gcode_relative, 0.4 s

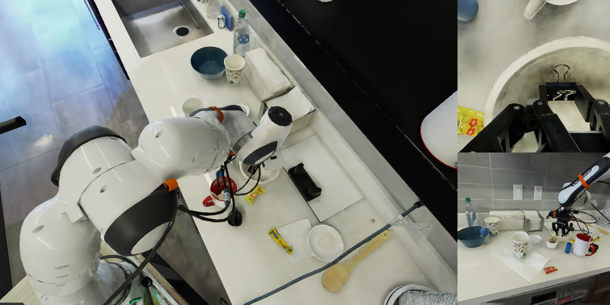R 592 -75 23, -7 10 -99, 98 21 -4, 32. Camera 224 -262 927, 34 29 -89, 65 -76 0

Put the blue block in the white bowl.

G91 G1 X-0.3 Y0.6 Z-0.5 A0.1 B0.0 C-0.1 S42.8
